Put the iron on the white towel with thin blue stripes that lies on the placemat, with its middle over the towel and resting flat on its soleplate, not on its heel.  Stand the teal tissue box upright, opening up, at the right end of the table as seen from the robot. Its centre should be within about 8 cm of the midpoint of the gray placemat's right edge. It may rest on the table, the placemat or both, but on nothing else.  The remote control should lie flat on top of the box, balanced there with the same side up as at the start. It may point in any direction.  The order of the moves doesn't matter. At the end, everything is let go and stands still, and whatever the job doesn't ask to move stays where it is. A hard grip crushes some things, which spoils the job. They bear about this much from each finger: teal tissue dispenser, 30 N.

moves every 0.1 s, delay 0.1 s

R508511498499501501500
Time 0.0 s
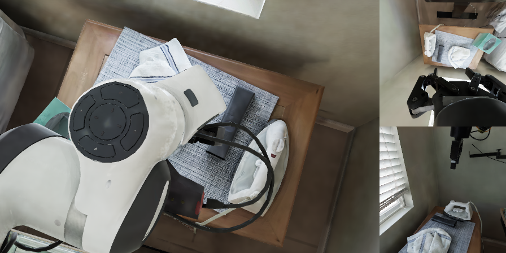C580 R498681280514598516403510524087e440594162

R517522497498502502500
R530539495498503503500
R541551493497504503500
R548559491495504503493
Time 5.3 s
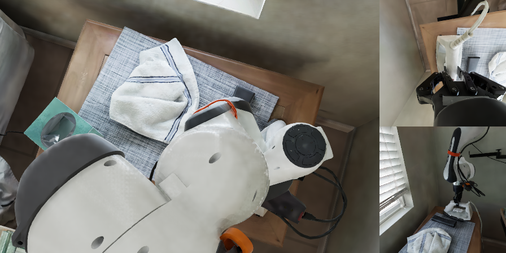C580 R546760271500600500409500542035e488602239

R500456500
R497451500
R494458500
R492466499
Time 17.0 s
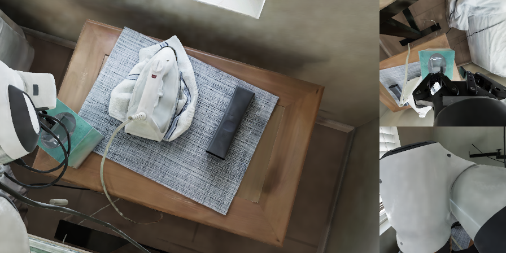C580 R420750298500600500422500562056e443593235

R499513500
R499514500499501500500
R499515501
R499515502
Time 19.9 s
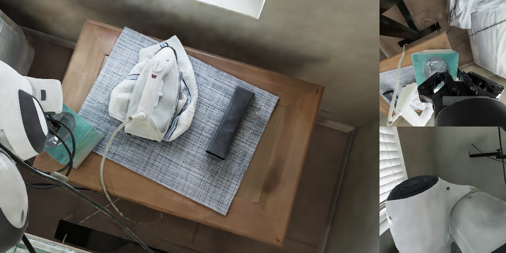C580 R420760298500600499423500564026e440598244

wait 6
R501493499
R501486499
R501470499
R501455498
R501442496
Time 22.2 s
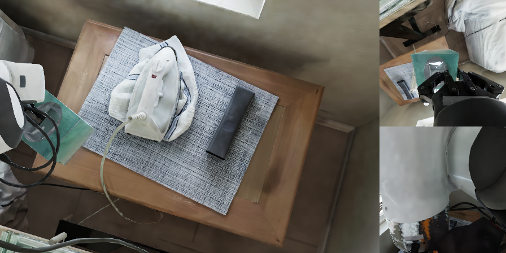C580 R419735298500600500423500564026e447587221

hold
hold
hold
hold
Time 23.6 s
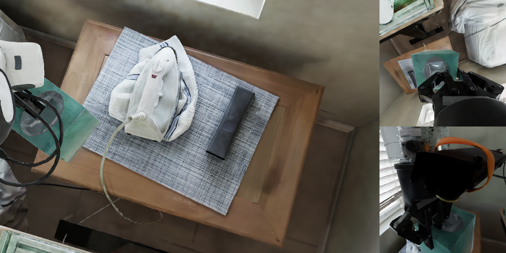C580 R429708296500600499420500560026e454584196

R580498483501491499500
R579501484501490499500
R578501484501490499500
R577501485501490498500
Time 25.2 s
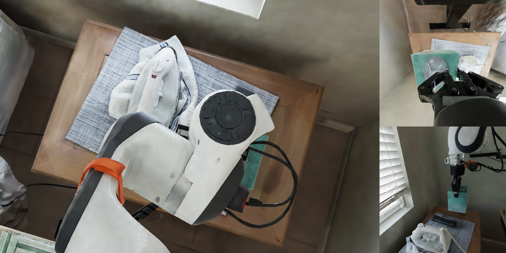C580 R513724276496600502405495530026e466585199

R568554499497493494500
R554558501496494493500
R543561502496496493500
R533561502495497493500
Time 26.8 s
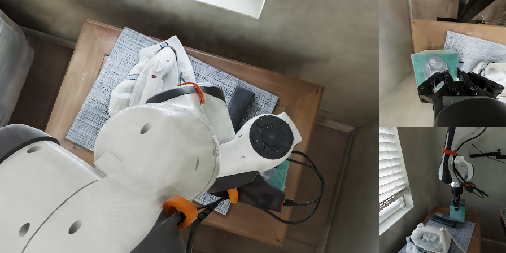C580 R531758275497600501403497524026e476600243

R509505500
R505503500
R502501500
hold
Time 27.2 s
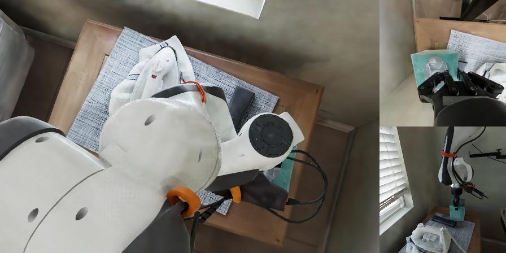C580 R534760275500600500403500523026e477602245

hold
hold
hold
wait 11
R499499500500501500524
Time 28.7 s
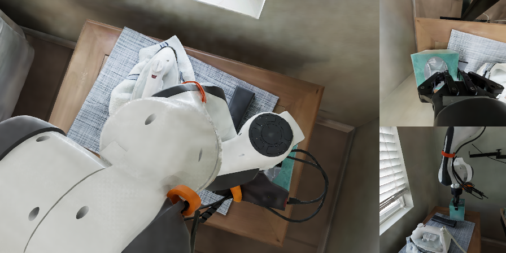C580 R534760275501600500403501523026e477602245

R499499500500501500524
R499499500500501500522
R499499499500501501512
hold
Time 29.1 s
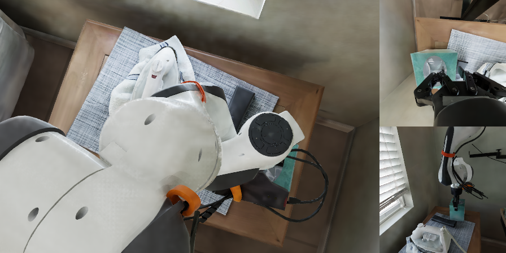C580 R534760275501600500403501523051e477602245

R499500498
R499500498
hold
hold
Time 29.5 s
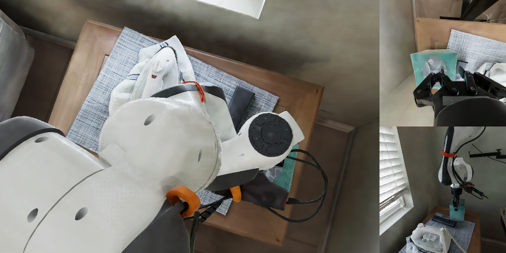C580 R534760275500600500403501523051e477602245

hold
hold
hold
R500484500
R500469500
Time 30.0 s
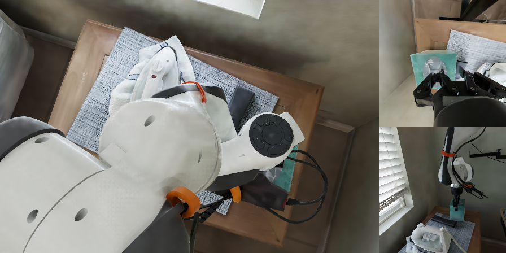C580 R534759274500600499403500524051e476600243

R498456508501501500500
R493449515502503500500
R488462529502505500508
R485477538502508500508
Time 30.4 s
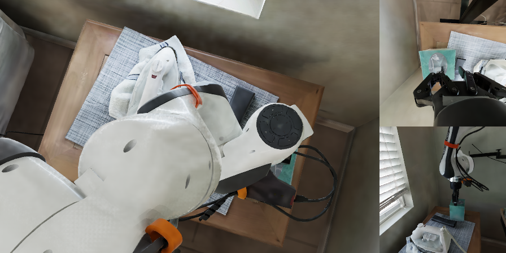C580 R535748276500600499403500525051e472596238

R485492545501509500511
R490500548499509499505
R494504551498510499510
R497507553498510499506
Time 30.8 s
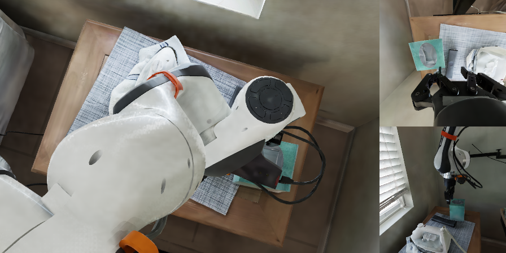C580 R529743288499600502406498534064e468594236

R500524546498508498508
R501540539498506498500
R502562527498504499500
R505578518498503499500
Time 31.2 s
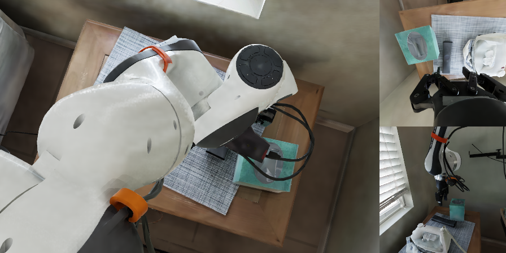C580 R526746299499600501409499541072e467598243

R509577512
R511571509
R511550510
R509532512
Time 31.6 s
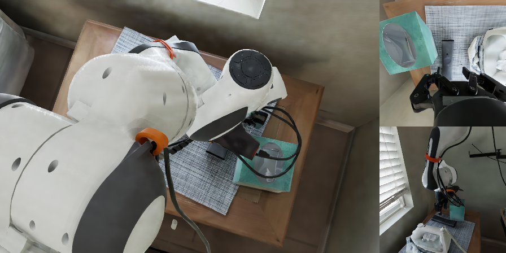C580 R526763300499600498410500544072e471608255

R507518512503498499500
R505511512503498499500
R504509510503499499500
R503510509503499499500
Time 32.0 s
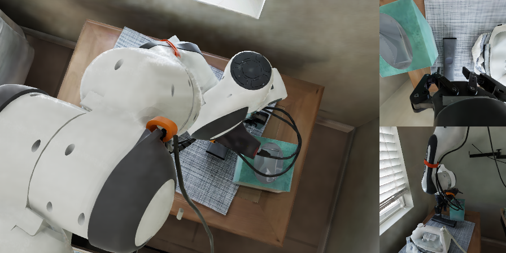C580 R527767301500600498410501544072e473612258

R503510506
R503509503
R502506501
R501503501
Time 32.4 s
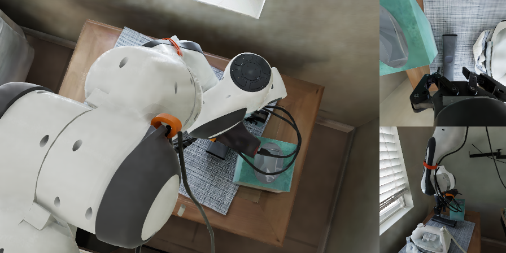C580 R528769302500600500410500543072e474613259

hold
R499498501
R499497500
R499498499
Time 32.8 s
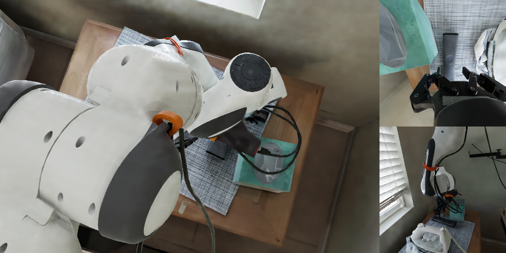C580 R528770303501600500410501543072e474614260

R499498499
R499498499
R499498499
R499498499
R499498499
R499498499
R499498499
R499498499
R499498499
R499498499
R499498498
R499499498
R499499498
hold
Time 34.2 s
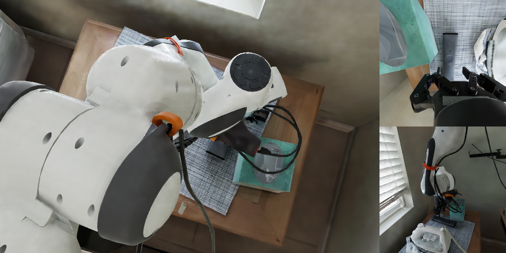C580 R528770303501600500410500543072e474614260

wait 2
R500512499
R500524499
R500536500
R502546501
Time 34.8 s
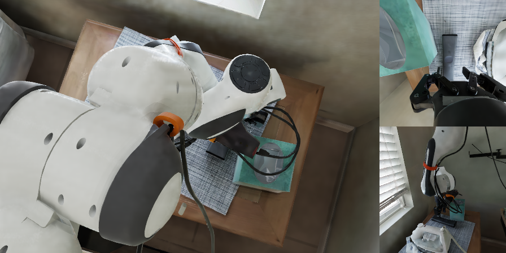C580 R527771302500600500410500544072e475615260

R504544503
R506539505
R507528508
R507519509
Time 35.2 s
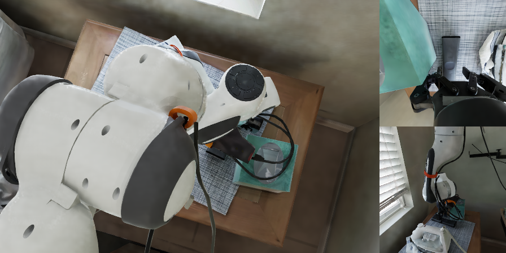C580 R526780300500600499410500544072e478620263

R506513509
R505511508
R504510507501500500460
R504510505500500500460
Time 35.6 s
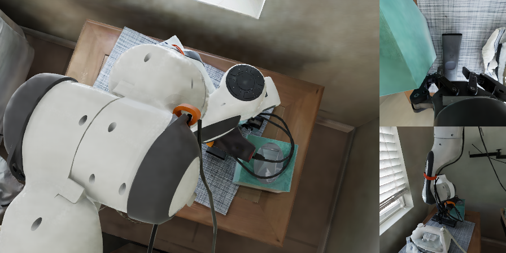C580 R527782301500600500410500544070e479622264

R503508503500500500460
R502505502500500500460
R500502501500500500460
R500502501500500500460
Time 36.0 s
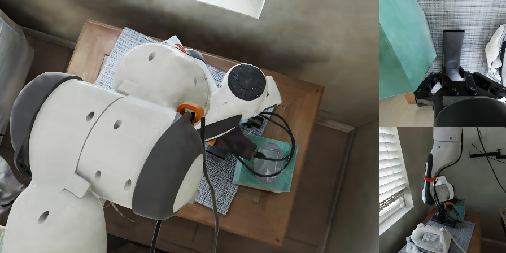C580 R528784302500600500410500544049e480624265

R500502501500500500460
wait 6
R499497500
R499493500
R499480500
R499468500
R499449499
R497433497
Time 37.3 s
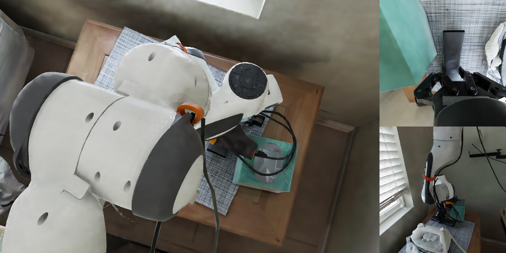C580 R530781304501600501410501543048e478621264

R492422493
R487416490
R484421486498501502490
R483427484498502502490
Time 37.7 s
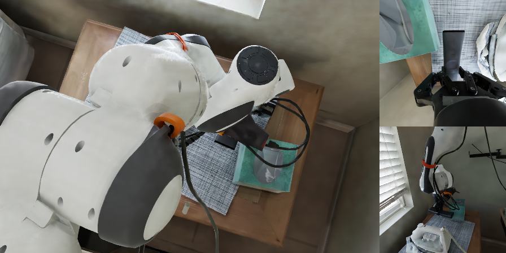C580 R532764307502600502409501542048e474613258

R482442482497502503490
R483454482497502503490
R484470483497502502490
R485481484497502502490
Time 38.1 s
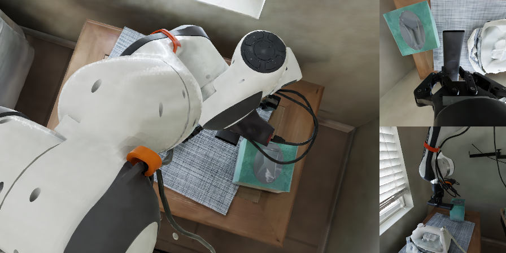C580 R532749306502600502409501542048e470603250

R486488484497502502490
R487491485497502502490
R488491486497502501490
R488490487497502501490
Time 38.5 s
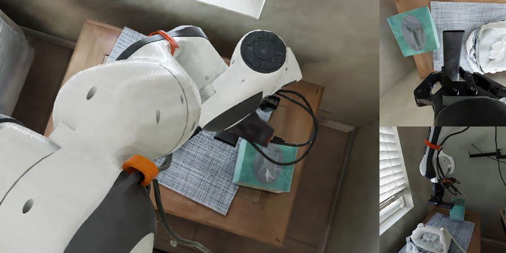C580 R531748305501600502409500542048e469601248

R489490490
R492491493
R496494496
R499498498
